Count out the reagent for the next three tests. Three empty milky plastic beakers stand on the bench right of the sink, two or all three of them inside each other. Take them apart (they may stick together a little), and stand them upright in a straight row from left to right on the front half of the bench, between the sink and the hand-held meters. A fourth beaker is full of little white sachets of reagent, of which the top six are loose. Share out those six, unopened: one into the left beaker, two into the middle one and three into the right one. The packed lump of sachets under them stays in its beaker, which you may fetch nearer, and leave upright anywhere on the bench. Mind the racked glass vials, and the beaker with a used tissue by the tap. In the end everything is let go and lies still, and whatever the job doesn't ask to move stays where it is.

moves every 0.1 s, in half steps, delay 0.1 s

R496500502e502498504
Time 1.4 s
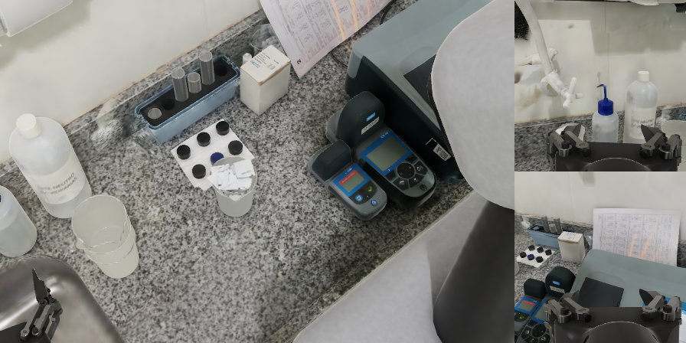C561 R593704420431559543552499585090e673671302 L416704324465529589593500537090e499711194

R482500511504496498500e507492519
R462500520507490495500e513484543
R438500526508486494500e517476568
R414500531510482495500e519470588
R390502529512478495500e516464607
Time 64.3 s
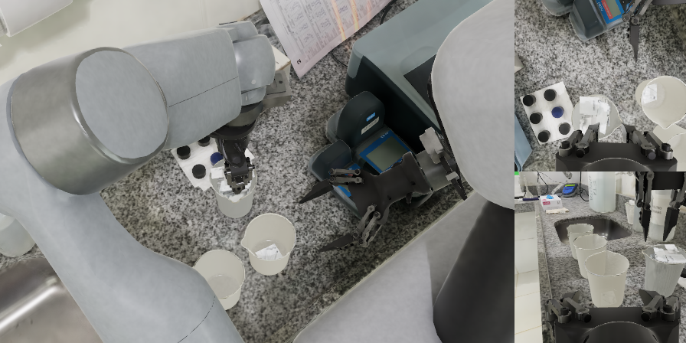C561 R523736358414545474471500596088e665653370 L492728373498600498524498403034e466595311

L484502531501502498500
L488500526
L489500519
L490500515e479522503
L489500512500502500500e473524500
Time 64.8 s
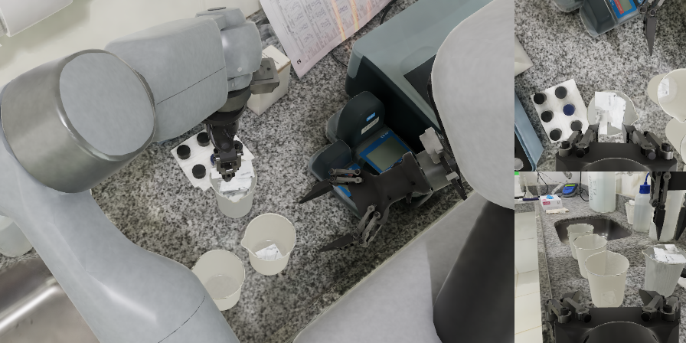C561 R523736358414545474471500596088e665653370 L488729379498600498522498403034e463600313

L495500514
L494500516
L494500513501502498500
L496500507e489512501
Le489510498
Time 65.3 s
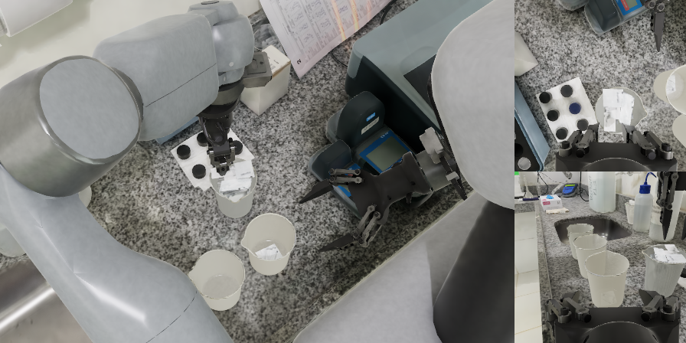C561 R523736358414545474471500596088e665653370 L486729382499600498521498402034e460603314

hold
hold
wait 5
L503508500500502500492
L506516500500504500492
L508518499500506500494
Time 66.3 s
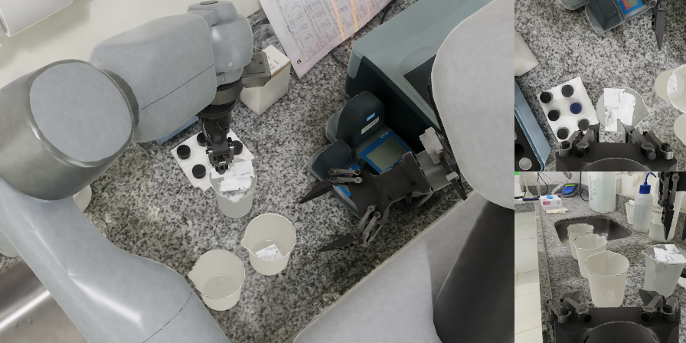C561 R523736358414545474471500596088e665653370 L486730382499600498520498402030e459605314

L507514498
L504514495e485522505
L503518497e482526505
L507518495
L505512497
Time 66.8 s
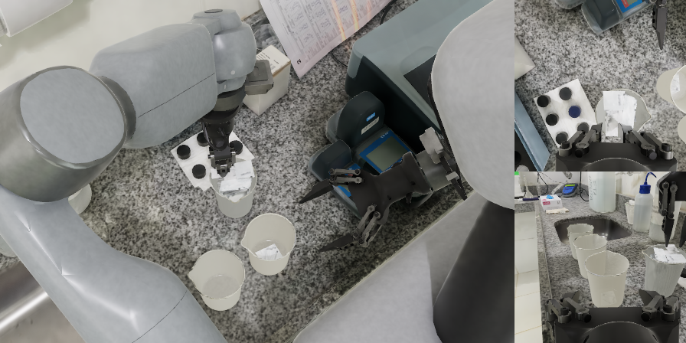C561 R523736358414545474471500596088e665653370 L487733382499600498518498402027e457609315

L501506498
L501504498
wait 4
L501502498499502502495
L501504498499502502495
L500502500500500500494
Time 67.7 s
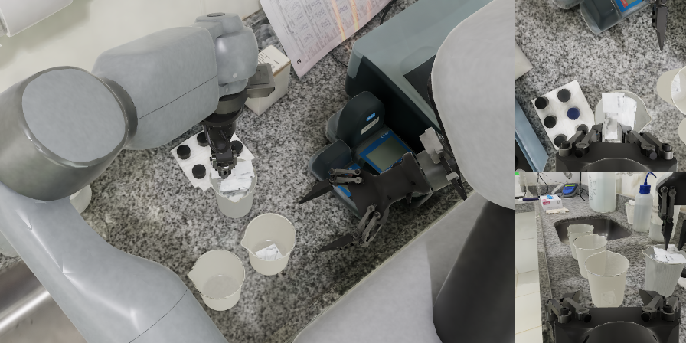C561 R523736358414545474471500596088e665653370 L488735382498600498517498402024e457610316

L497500500500500500494
L498500499500500500494
L500500500500500500494
L500500500500500500494
L500500500500500500495
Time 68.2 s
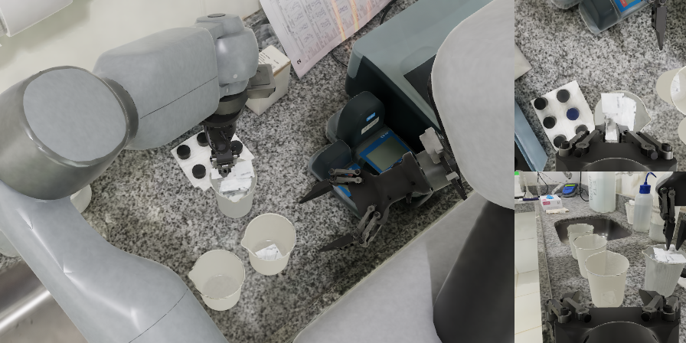C561 R523736358414545474471500596088e665653370 L488735382498600498517498402017e457610316

L500500500500500500495
L500500500500500500507
L500468500
L500438500
L500450506e496482480
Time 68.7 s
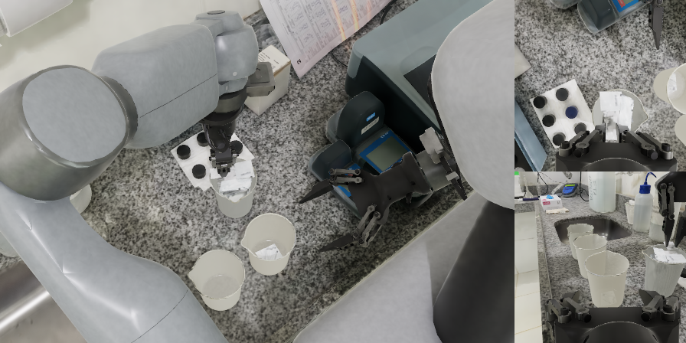C561 R523736358414545474471500596088e665653370 L487731381498600497517497402017e457608315

L502482504e492500493
hold
hold
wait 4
L517498475500510500500
L533496450500522500500
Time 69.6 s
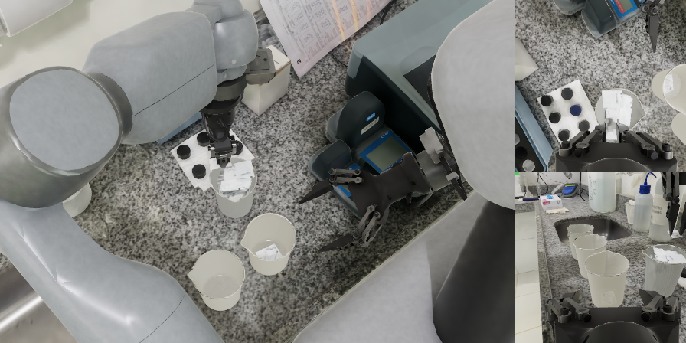C561 R523736358414545474471500596088e665653370 L488727381498600498516498401017e457606312

L536496449500524500500
L533496450500524500500
L536496444500526500500
L533496450500522500500e489494482
L533496450500522500500e488496484
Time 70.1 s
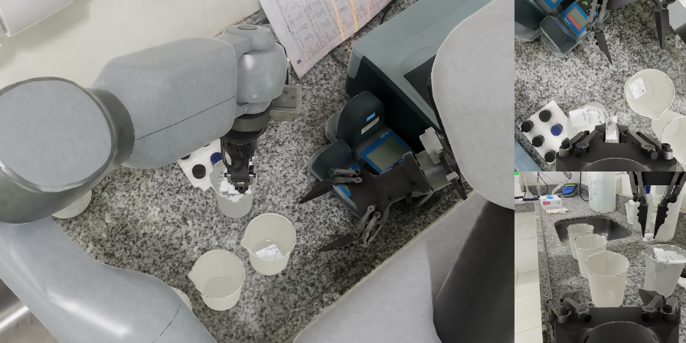C561 R523736358414545474471500596088e665653370 L497726369498600498496498400017e456602308

L538496441498524499500
L535496448500522500500
L529510454500526500500
L532526451500532500500
L522550463499526502500
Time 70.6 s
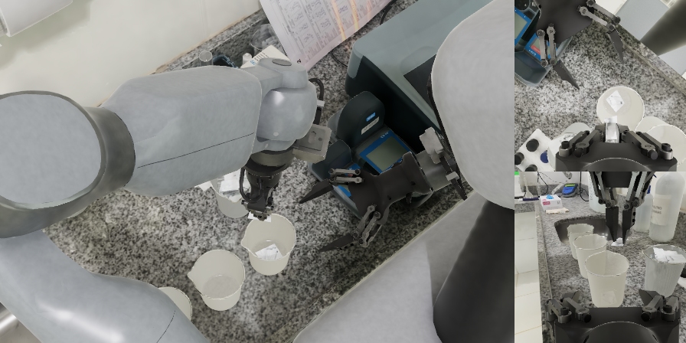C561 R523736358414545474471500596088e665653370 L505727358498600499475499403017e455601306

L511566481497520500500e487550534
L501566490497514500500e478558531
L502540491498506499500
L500530497500506500500
L500532500500508500500
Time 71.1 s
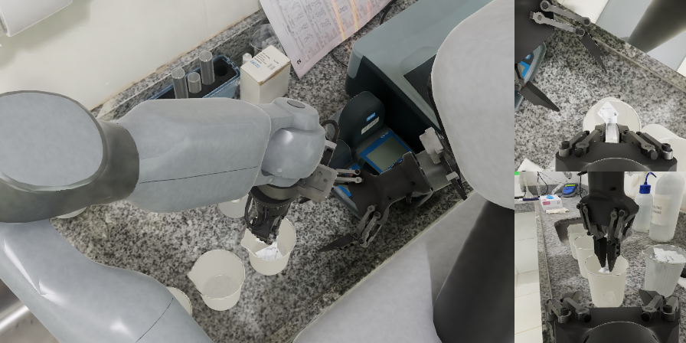C561 R523736358414545474471500596088e665653370 L508739355497600499461498408017e452609311

L501534496498508499500e483540514
L498526499e478542507
L501520498498502499500
L502516501
L499516502500504500500e488528505
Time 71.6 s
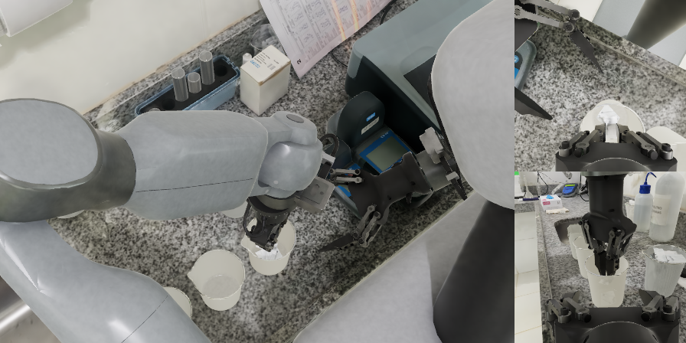C561 R523736358414545474471500596089e665653370 L508746354498600499457498410017e450616314

L498516499e483532504
L501514498500502500500
L502510501
L502506501e492516501
L499504502e491514498
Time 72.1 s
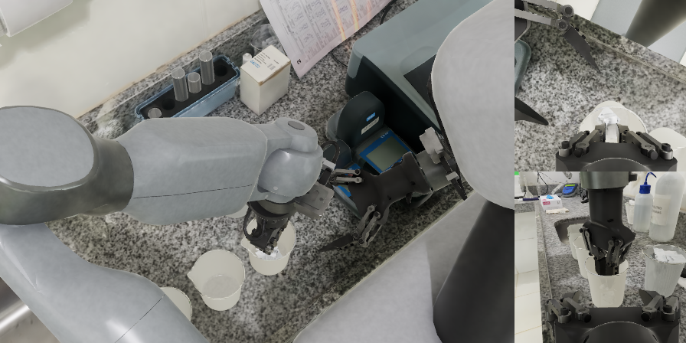C561 R523736358414545474471500596089e665653370 L508749354497600499454498411017e448620315

hold
hold
hold
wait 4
L500500500500502500514
L500500500500502500507
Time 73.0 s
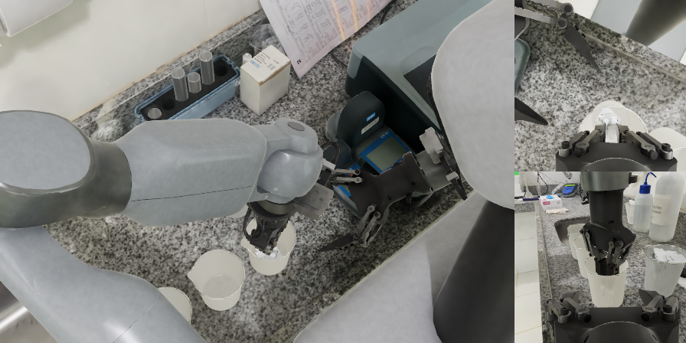C561 R523736358414545474471500596089e665653370 L508749354497600499454498411019e448622315

hold
hold
hold
hold
L498454499500514500500
L498410499500526500500
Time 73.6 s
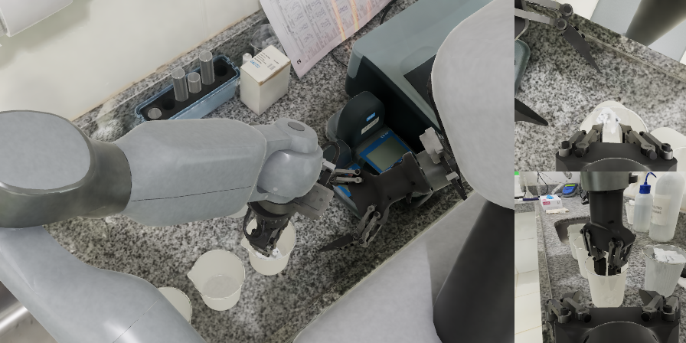C561 R523736358414545474471500596089e665653370 L508748354497600499452497412025e447621314

L499390513503530500500
L498398514501532498500e484466454
L488436538503534500500e482500479
L483474559503536500500
L479498567500534500500
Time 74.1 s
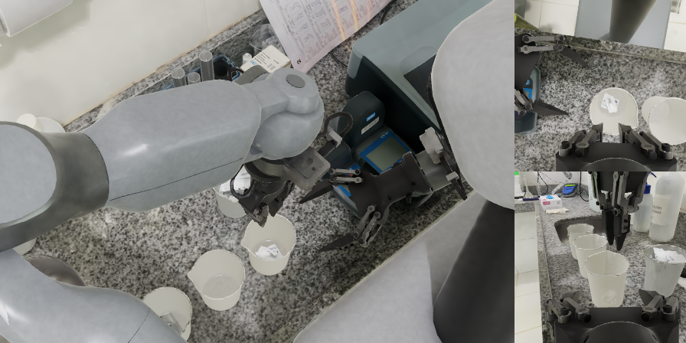C561 R523736358414545474471500596089e665653370 L507727359497600500428498431025e445612306

L476504570500530500500
L482506545500518500500e493534515
L484506542500518500500e490536515
L489506546500522497500
L486504549500520500500
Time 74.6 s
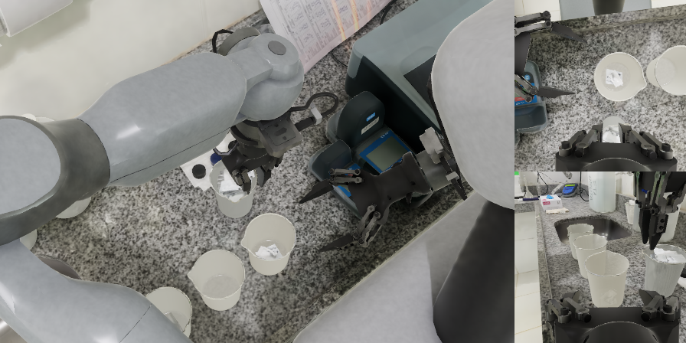C561 R523736358414545474471500596089e665653370 L502728372497600501413498451025e445618310

L495502527500510500500
L494502522500508500500e496522507
L493504523498512499500e493526508
L495504524500510497500
L496500520501508498500
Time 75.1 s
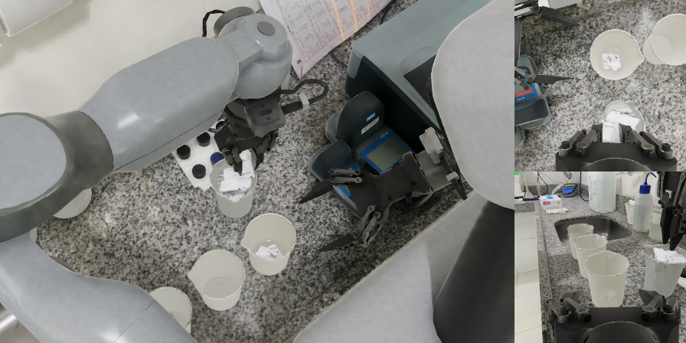C561 R523736358414545474471500596089e665653370 L500728380497600501408498461025e445623312

L500500516500508500500
L500502516500506500500
L498502514500506500500e498520506
L498502514500506500500e495522506
L501502511500506497500
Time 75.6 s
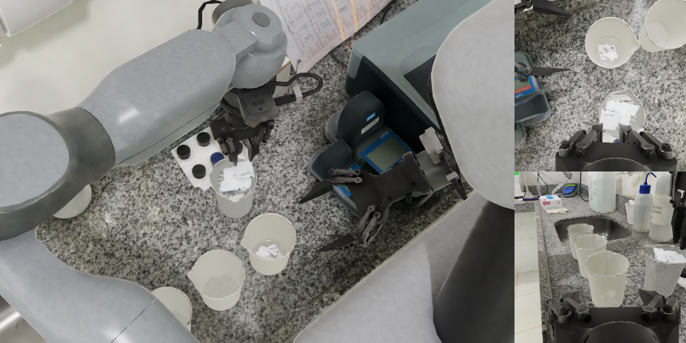C561 R523736358414545474471500596089e665653370 L498728384497600501405497468025e445625314

L500502506
hold
hold
hold
L503508497500508500513
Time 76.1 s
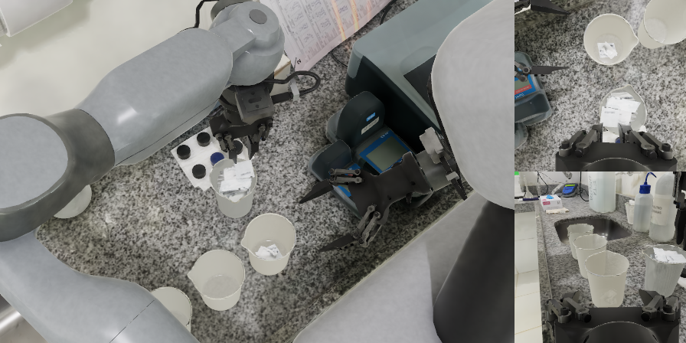C561 R523736358414545474471500596089e665653370 L498729385497600501405498470025e445627314

L502516494500514500513
L505518491498516499509
L504512493498512499500
L501512496
L501516496
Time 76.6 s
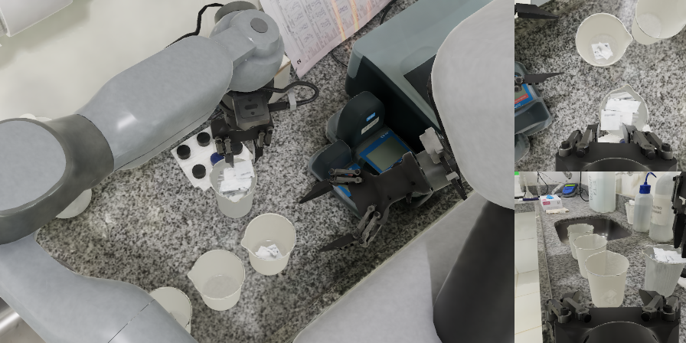C561 R523736358414545474471500596089e665653370 L499731384498600502402498479037e444629314

L502518494e493522502
L501514496e493522502
L503508497
hold
hold
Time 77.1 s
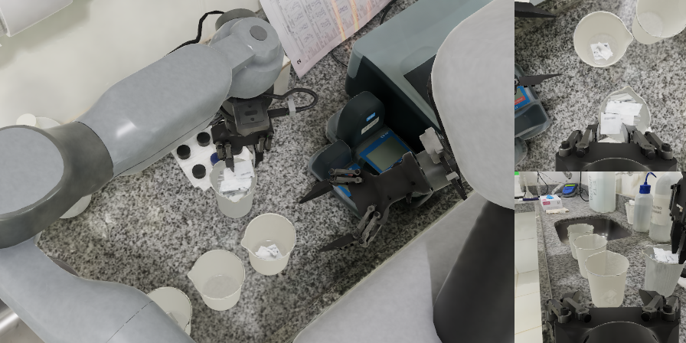C561 R523736358414545474471500596089e665653370 L499734384498600501402498480037e443632314

hold
L501500498500500500495
L501500498500500500495
L501500498500500500494
L500500500500500500494
L500500500500500500494
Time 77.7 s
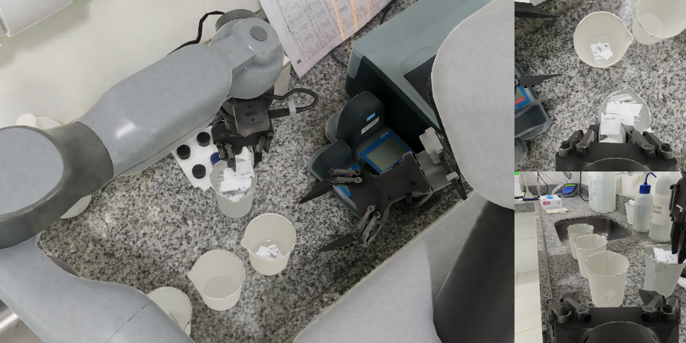C561 R523736358414545474471500596089e665653370 L499734384498600501402498480031e443632314

L500500500500500500494
L500500500500500500494
L500500500500500500495
L500500500500500500495
L500470500500500500507
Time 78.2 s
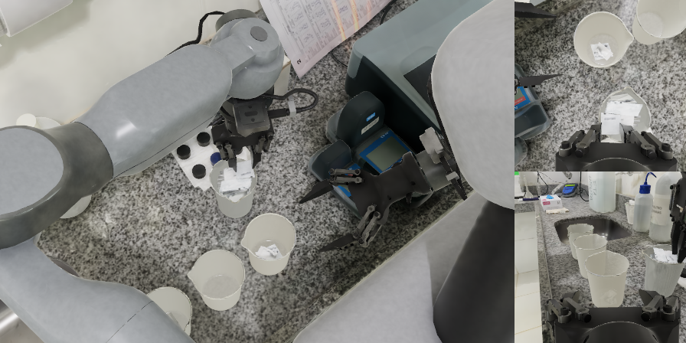C561 R523736358414545474471500596089e665653370 L499734384498600501402498480028e443632314

L500440500
L500450506
L500482503
hold
hold
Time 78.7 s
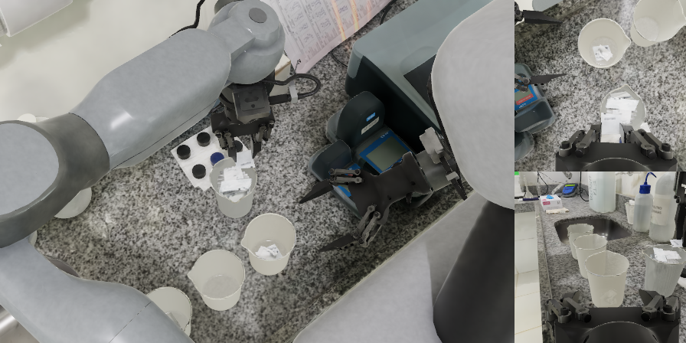C561 R523736358414545474471500596089e665653370 L499727384498600501402498479028e443627312

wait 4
L494500471500488500500
L487498441500476500500
L487498441499480502500
L490498441499480502500
L488498434500476500500e483468456
L489498440500480500500e487466457
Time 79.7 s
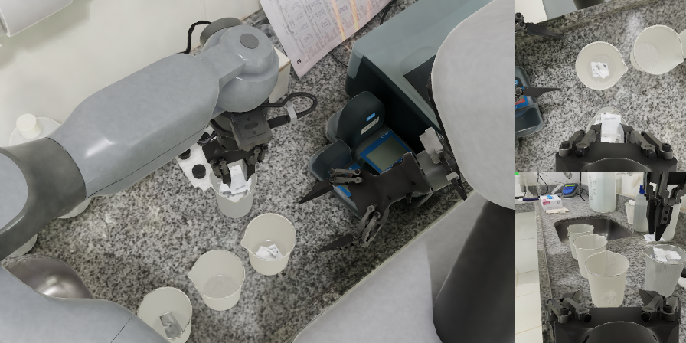C561 R523736358414545474471500596089e665653370 L496726371498600501408498461028e438624304

L489498440502480501500
L487498433500476500500
L490500438500480500500
L490498441500480500500e491472458
L490498433500476500500e492468451
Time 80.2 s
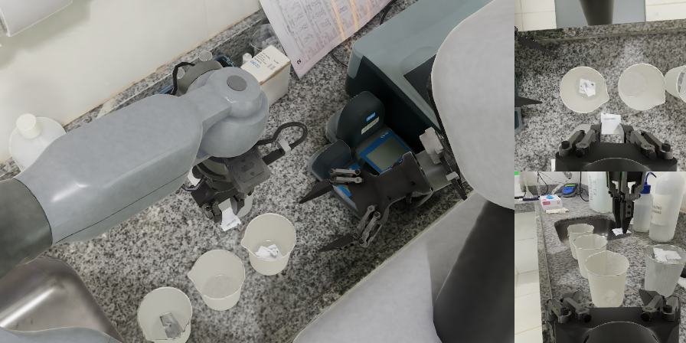C561 R523736358414545474471500596089e665653370 L492725356498600501418498443028e434619293

L486498443499480502500
L490508441499478502500
L487516436500470500500
L494512455498482499500
L500534482500484500500
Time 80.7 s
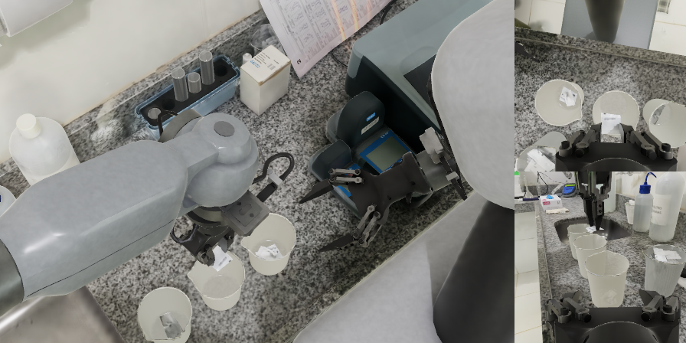C561 R523736358414545474471500596089e665653370 L489727341497600500433498426028e431617282

L500556497502478501500
L502566489497482500500
L501536493498490499500
L501528498500492500500
L499532504502490501500e503510518
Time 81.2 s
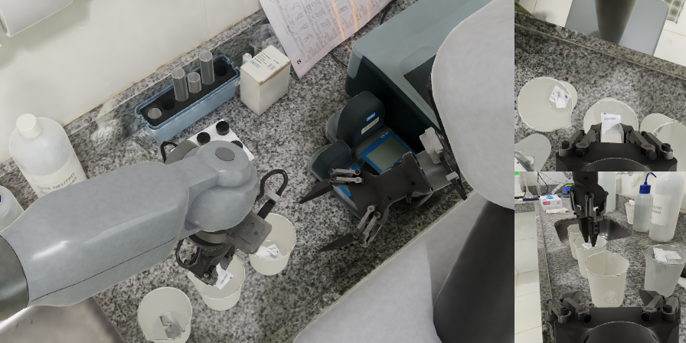C561 R523736358414545474471500596089e665653370 L488737339497600499444498417028e430621285

L500536500500490500500
L499528502500492500500
L499522502500494500500
L499518504500494500500
L499516504
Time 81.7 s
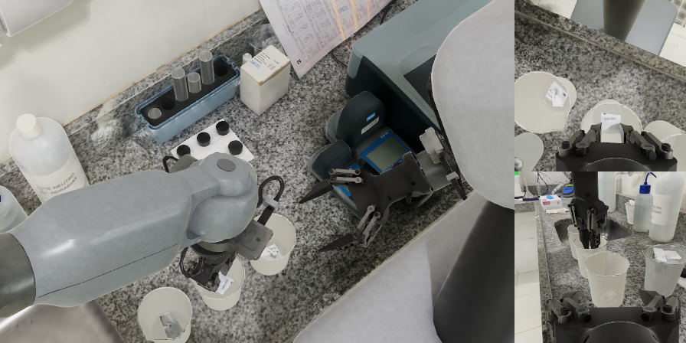C561 R523736358414545474471500596089e665653370 L488744339497600499450498413028e430624288

L500516503500496500500
L500518503500494500500
L500516503
L500508503
L499502504
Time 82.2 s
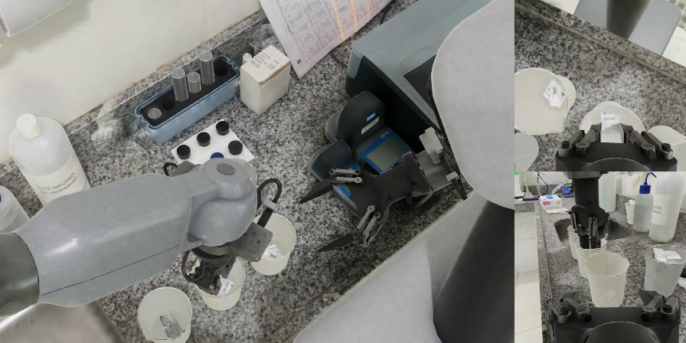C561 R523736358414545474471500596089e665653370 L488747338498600499453498412028e429626289

L499502504
L499502504
hold
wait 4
L500500500500498500514
L500500500500498500506
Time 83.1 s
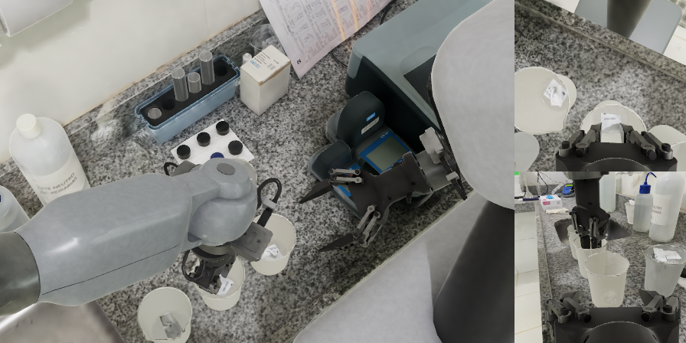C561 R523736358414545474471500596089e665653370 L488748339497600499454498411030e429627290

hold
hold
hold
hold
hold
